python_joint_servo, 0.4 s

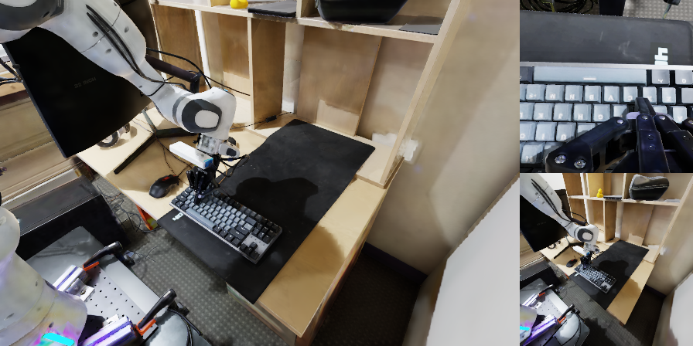R joints 28 34 -27 -119 19 118 -11, 441 18 46, -50 2 -87, 3 100 0, 0. Camera 104 -475 643, 61 44 -65, 58 -81 -1
arm.servo_j([0.494, 0.595, -0.475, -2.069, 0.325, 2.054, -0.196])
arm.gripper.move(0.000)

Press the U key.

arm.servo_j([0.459, 0.560, -0.525, -2.039, 0.269, 1.986, -0.234])
